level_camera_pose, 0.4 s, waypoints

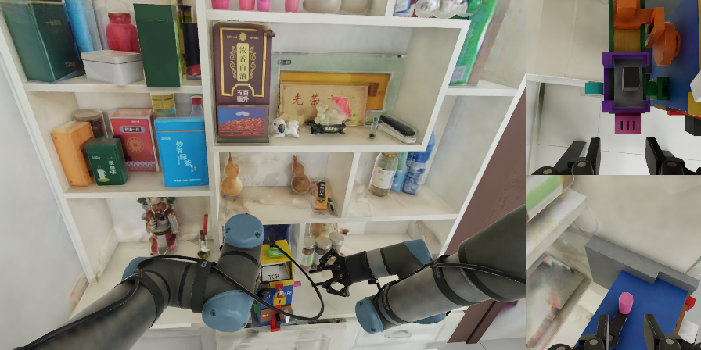R 182 693 587, -79 58 19, 17 50 -85, 34. L -31 658 461, -2 98 19, 98 -2 19, 42. Camera 817, 2 50 87, 100 -3 0
R545673397421558519517550415034 L492665365498598519598498519042

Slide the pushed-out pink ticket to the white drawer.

L493667369498598520598498518042
